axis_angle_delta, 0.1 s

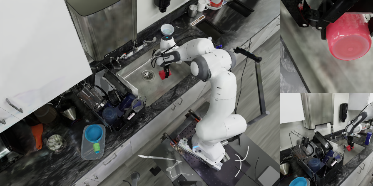R 540 -205 175, -19 6 -98, 80 -58 -19, 67. Camera 49 510 1491, 34 -31 -89, -67 -74 0

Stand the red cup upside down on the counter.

position: -1.6 -1.4 3.2; rotation: -0.72 0.61 -0.31 14.2; gripper: 2.7
